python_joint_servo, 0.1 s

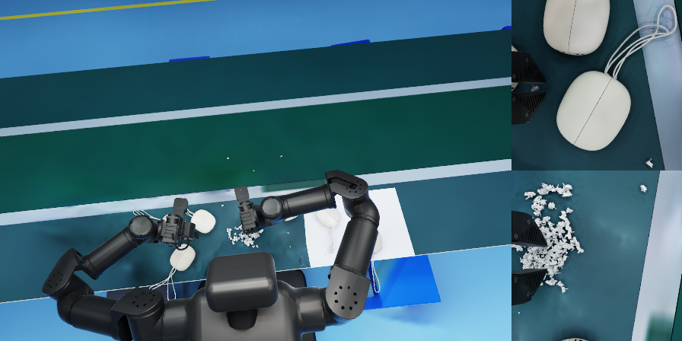R joints -82 -34 108 -121 -155 4 -73, 288 -40 49, 0 0 -100, 16 -99 0, 28. L joints -42 70 -62 -125 144 45 77, 283 214 40, 0 -1 -100, -18 -98 1, 11. Camera 51 -48 1270, 37 -2 -93, -11 -99 -2
right.servo_j([-1.425, -0.597, 1.881, -2.113, -2.699, 0.076, -1.267])
right.gripper.move(0.028)
left.servo_j([-0.731, 1.217, -1.075, -2.183, 2.506, 0.785, 1.343])
left.gripper.move(0.011)

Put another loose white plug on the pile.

right.servo_j([-1.436, -0.604, 1.874, -2.126, -2.715, 0.076, -1.275])
left.servo_j([-0.795, 1.230, -1.144, -2.191, 2.504, 0.768, 1.320])
left.gripper.move(0.000)
